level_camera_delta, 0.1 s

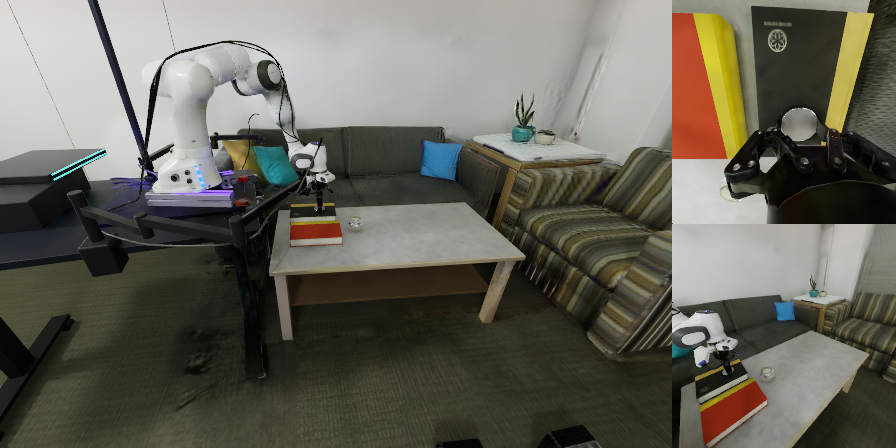R -87 687 1368, 0 100 0, -9 0 100, 64. Camera 744, 0 50 87, 100 0 0

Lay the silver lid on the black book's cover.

R500500500500500500466
